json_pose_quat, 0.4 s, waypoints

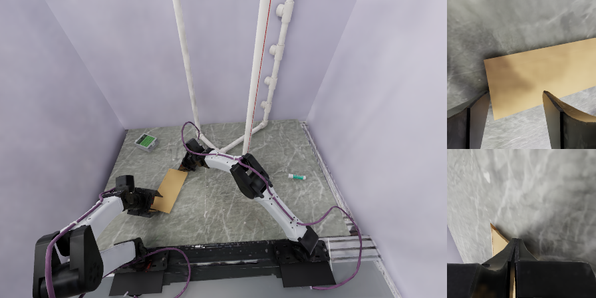R 417 199 13, 38 62 -68, -13 -70 -71, 0. L 221 283 24, 36 -11 -93, 90 -21 37, 60. Camera -116 -27 809, 63 -1 -78, -5 -100 -3
{"right": {"position": [0.417, 0.199, 0.013], "rotation": [0.366, -0.908, 0.132, -0.157], "gripper": 0.000}, "left": {"position": [0.221, 0.283, 0.024], "rotation": [0.156, 0.770, 0.609, 0.108], "gripper": 0.060}}

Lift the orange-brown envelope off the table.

{"right": {"position": [0.411, 0.200, 0.015], "rotation": [0.366, -0.910, 0.128, -0.146]}, "left": {"position": [0.224, 0.283, 0.025], "rotation": [0.148, 0.773, 0.606, 0.113]}}
